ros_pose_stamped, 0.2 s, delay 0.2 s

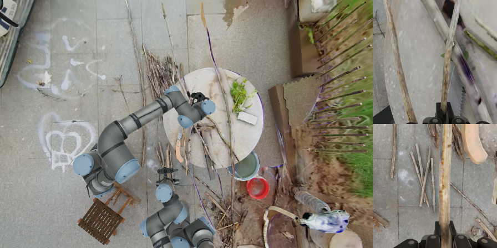R 225 -76 136, 0 0 -100, 70 -72 0, 12. L 609 109 80, -21 29 -93, 45 -82 -35, 8. Camera 487 10 1507, 4 4 -100, 64 -77 0
right_pose: {position: {x: 0.2252, y: -0.0756, z: 0.1359}, orientation: {x: -0.927, y: -0.376, z: -0.003, w: 0.001}}
right_gripper: {position: 0.0123}
left_pose: {position: {x: 0.6088, y: 0.1088, z: 0.0799}, orientation: {x: -0.952, y: -0.247, z: 0.068, w: 0.168}}
left_gripper: {position: 0.0076}

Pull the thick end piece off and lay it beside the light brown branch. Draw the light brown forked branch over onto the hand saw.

right_pose: {position: {x: 0.2251, y: -0.0757, z: 0.1357}, orientation: {x: -0.926, y: -0.377, z: -0.003, w: 0.001}}
right_gripper: {position: 0.0000}
left_pose: {position: {x: 0.6088, y: 0.1093, z: 0.0655}, orientation: {x: -0.952, y: -0.244, z: 0.069, w: 0.171}}
left_gripper: {position: 0.0000}
